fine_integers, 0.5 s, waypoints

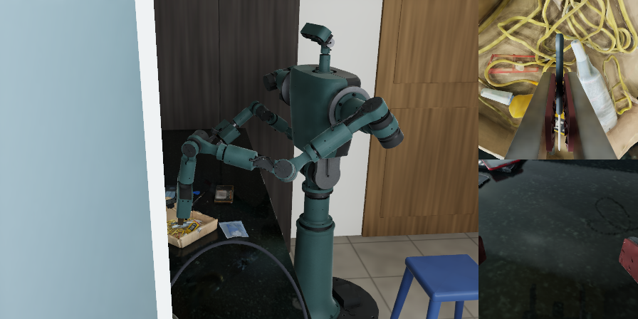R 326 -418 93, 80 0 -60, -1 -100 -1, 86. L 597 156 50, 8 -24 -97, -24 -95 22, 4. Camera 945 1678 831, -32 -88 -34, -94 34 0
32636,-41759,9261,-28074,247,-13987,8600,59656,15551,5019,28828,-3391,1646,364

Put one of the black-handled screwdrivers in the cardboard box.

32648,-41789,9187,-28087,228,-13975,8600,59656,15551,4419,28791,-3429,1662,0
